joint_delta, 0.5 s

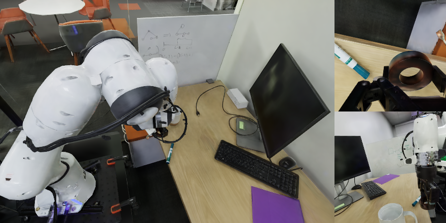R joints -13 38 31 -134 -70 161 63, 431 224 69, 10 3 -100, -27 96 0, 66. Camera 230 -324 892, 27 62 -74, 95 -31 8

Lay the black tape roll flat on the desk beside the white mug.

R427606491655494534245459
